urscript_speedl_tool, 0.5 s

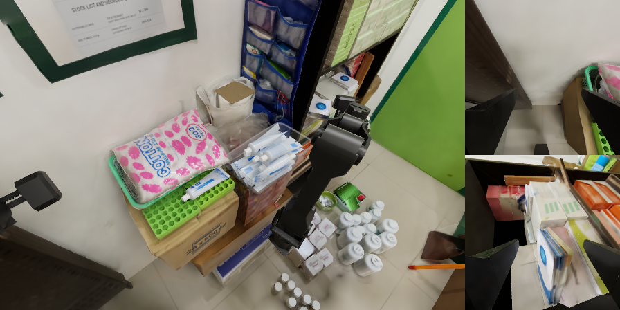R 364 549 605, 23 32 92, -8 95 -31, 86. L -430 399 188, -45 67 59, 78 -2 62, 86. Camera 663, 0 79 61, 100 0 0

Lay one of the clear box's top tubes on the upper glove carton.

speedl(in_tool([0.011, -0.036, -0.033, -0.10, 0.05, 0.02]), a=5) # right
rq_move(0) # right
speedl(in_tool([0.000, 0.000, 0.000, 0.00, 0.00, 0.00]), a=5) # left
rq_move(0) # left
